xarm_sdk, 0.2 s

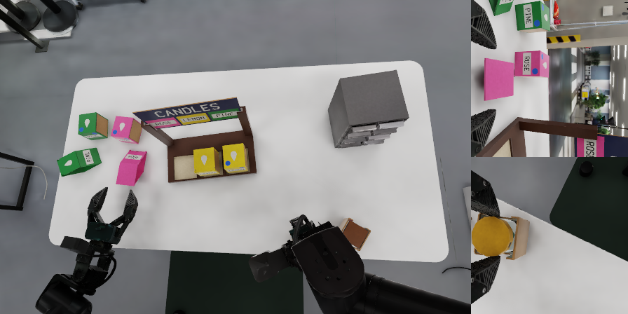R 278 -263 77, 1 0 -100, 89 45 1, 53. L 405 281 66, 98 -8 -21, -8 -100 0, 78. Camera 305 -201 861, 24 16 -96, 4 -99 -15
right.set_servo_cartesian([278.0, -262.9, 76.8, 179.7, 0.3, 116.7])
right.set_gripper_position(472)
left.set_servo_cartesian([405.0, 280.6, 65.9, 179.7, -78.0, -4.3])
left.set_gripper_position(700)

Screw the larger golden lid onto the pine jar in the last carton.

right.set_servo_cartesian([277.6, -263.5, 68.2, 179.9, 0.7, 119.1])
right.set_gripper_position(97)
left.set_servo_cartesian([404.9, 280.7, 65.9, 179.7, -78.0, -4.3])
